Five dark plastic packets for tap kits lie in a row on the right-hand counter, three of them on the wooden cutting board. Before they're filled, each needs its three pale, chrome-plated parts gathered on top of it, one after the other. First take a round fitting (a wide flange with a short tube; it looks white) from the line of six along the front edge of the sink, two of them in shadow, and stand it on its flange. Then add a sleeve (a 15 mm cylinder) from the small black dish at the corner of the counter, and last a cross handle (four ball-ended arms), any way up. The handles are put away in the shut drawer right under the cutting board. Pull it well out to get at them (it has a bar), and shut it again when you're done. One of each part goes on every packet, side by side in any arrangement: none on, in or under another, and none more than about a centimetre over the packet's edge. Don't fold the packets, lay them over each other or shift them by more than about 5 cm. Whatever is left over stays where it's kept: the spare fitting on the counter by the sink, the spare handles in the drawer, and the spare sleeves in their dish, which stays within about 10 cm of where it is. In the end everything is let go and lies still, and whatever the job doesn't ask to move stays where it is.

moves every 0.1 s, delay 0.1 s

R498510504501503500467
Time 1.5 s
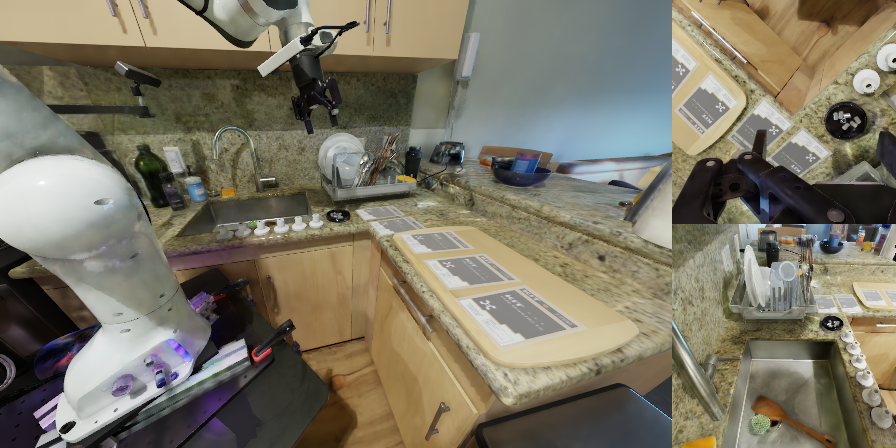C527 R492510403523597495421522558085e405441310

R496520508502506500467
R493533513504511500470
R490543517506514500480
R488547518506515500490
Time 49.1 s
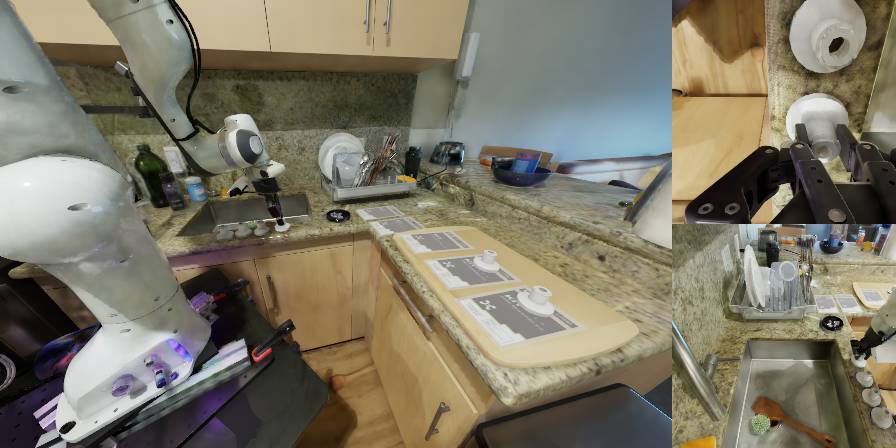C527 R449583415520598505478499598026e411442329

R537466489
R541480487
R543490487
R545494488
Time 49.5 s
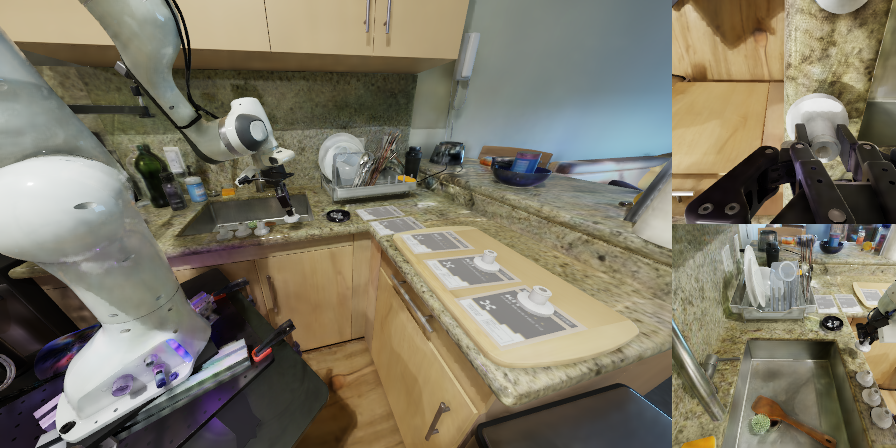C527 R461574413522597506478499598026e408441324

R546495490
R547497493
R548498494
R548499495499497501490
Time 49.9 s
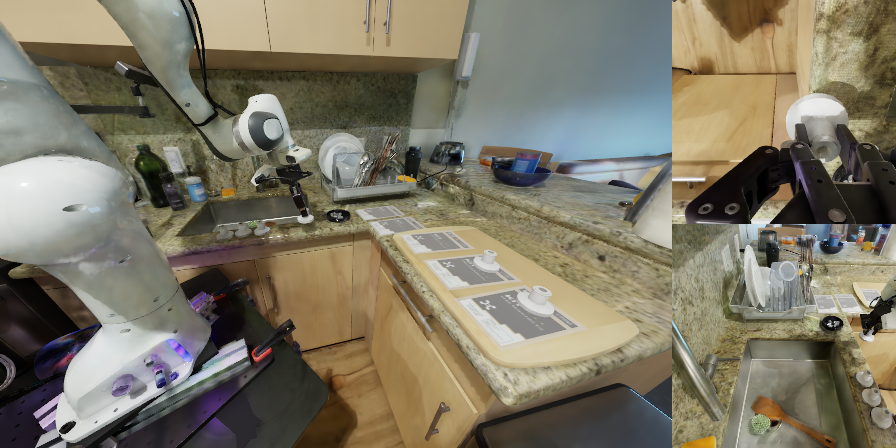C527 R474573408522597505479500598026e411441324

R549499496499497501490
R550499496499497500490
R550499497
R550499497
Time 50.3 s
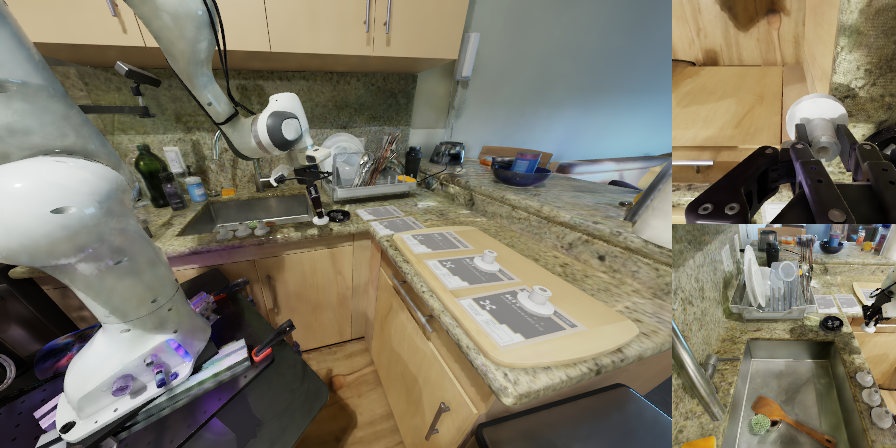C527 R488573405521598504479500598026e417442326

R551499497
R550499497500497500490
R551499497500497500490
R552499497500497500490
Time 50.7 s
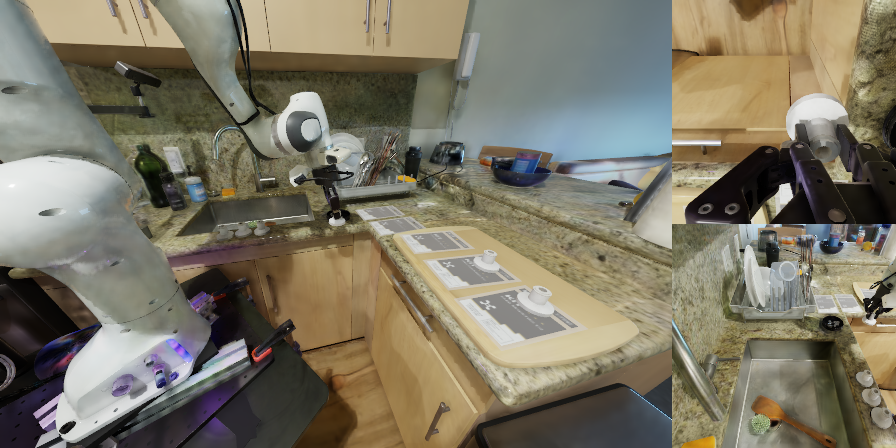C527 R502573402521598504479501598026e424443329

R551499498500497500490
R551499497500497500490
R551499497500497500490
R550499497500497500490
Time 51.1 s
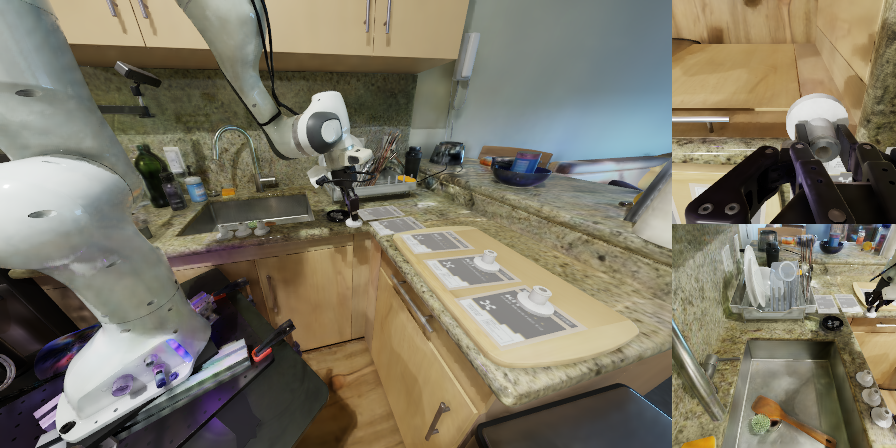C527 R516573399521598504479500598026e431445331

R551498497
R551498497
R550498497
R549498497
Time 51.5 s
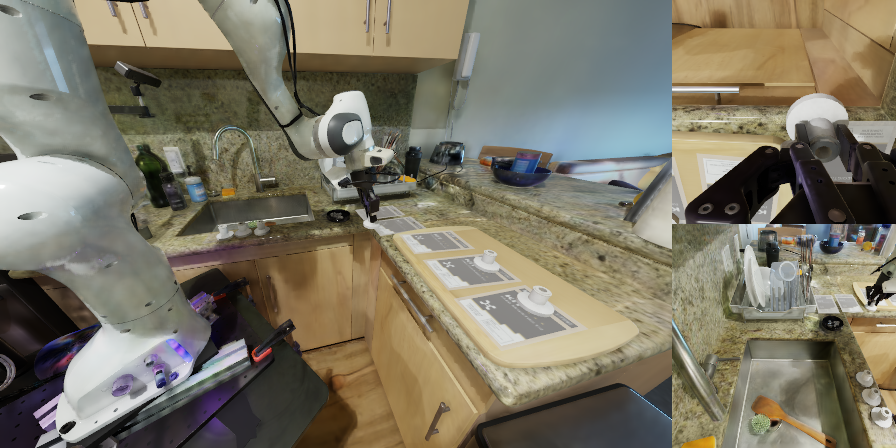C527 R531574396523597504479501598026e439447332

R549498497500498502490
R548498498500498503490
R548498498500498503490
R549498498500498503490
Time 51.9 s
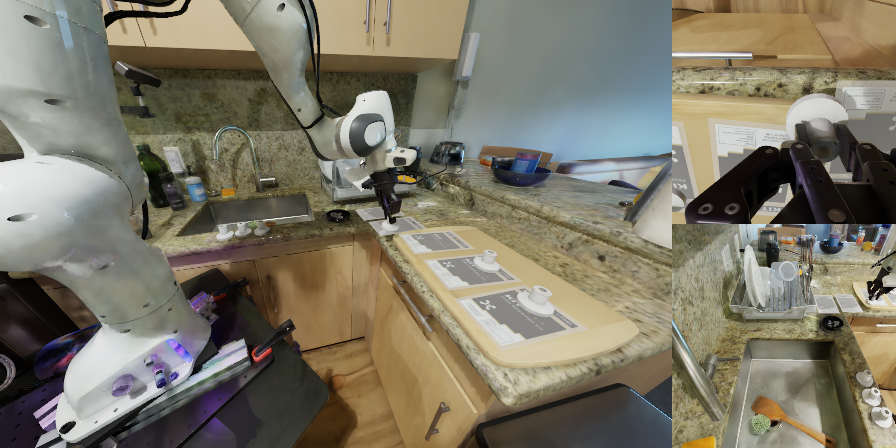C527 R545574393523597504478501598026e447451334

R548498499501498503490
R548497499501498503490
R549497499501498503490
R548497499501498503490
